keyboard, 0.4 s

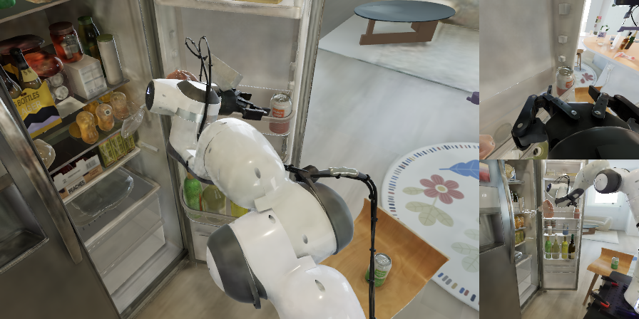R 60 576 880, 77 39 51, 55 0 -84, 88. Camera 1781, 0 67 74, 100 0 0

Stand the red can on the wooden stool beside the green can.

> f1 w1
